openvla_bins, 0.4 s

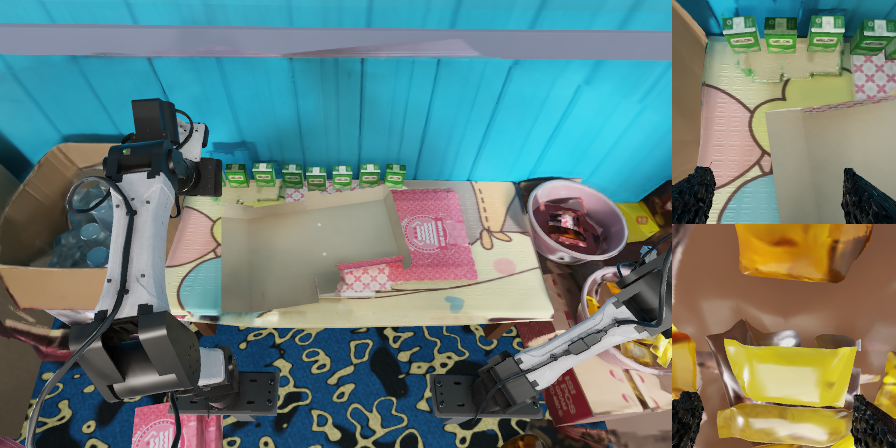R 661 189 848, -5 56 82, 100 10 -1, 74. L -260 -84 757, -1 -3 100, 100 2 1, 64. Camera 854, 1 -55 -83

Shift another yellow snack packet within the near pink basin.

128 128 128 127 128 128 200 128 128 128 128 128 128 173
